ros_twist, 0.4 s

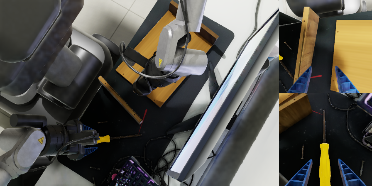R 222 -147 59, 45 35 -82, 61 -79 0, 49. L 261 80 99, -33 -23 -91, 6 96 -27, 43. Camera 385 -123 1209, -10 16 -98, 85 52 0

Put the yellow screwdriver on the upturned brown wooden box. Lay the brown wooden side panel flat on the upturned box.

right_twist: {linear: {x: 0.000, y: 0.000, z: 0.000}, angular: {x: 0.00, y: 0.00, z: 0.00}}
right_gripper: {position: 0.050}
left_twist: {linear: {x: -0.061, y: -0.142, z: -0.016}, angular: {x: 0.54, y: -0.32, z: -0.41}}
left_gripper: {position: 0.045}
